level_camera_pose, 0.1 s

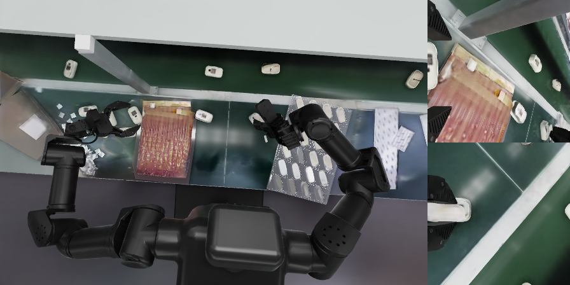R 202 959 91, -18 95 25, 79 -1 61, 27. L -330 956 110, 70 62 35, 44 0 -90, 93. Camera 1007, 0 100 -1, 100 0 0
R550740273482595525579499561027 L417739278570562535544500410093

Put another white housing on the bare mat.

R550740273481595525579499562015 L413741279570562535544500410093
